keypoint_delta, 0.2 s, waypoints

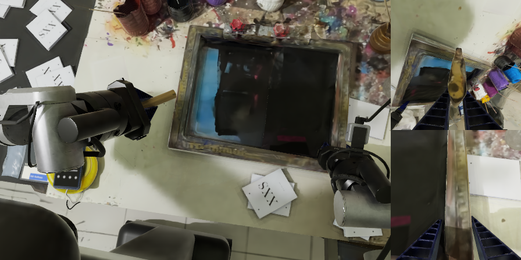R 305 851 130, 9 79 61, 99 0 -15, 49. L -150 684 203, 27 89 36, -41 -24 88, 21. Camera 875, -7 98 20, 100 7 0

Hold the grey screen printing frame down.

R501498502506500499497499500 L393467545505512466490499503
